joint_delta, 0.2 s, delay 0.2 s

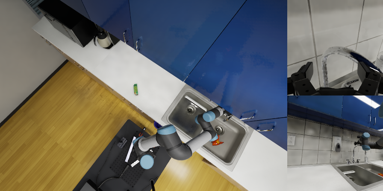R joints -209 -60 89 -188 -90 0, 784 -279 326, 82 -45 -36, -49 -87 0, 70. Camera 160 161 1445, 22 16 -96, 60 -80 0

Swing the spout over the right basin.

R458521481476604465499
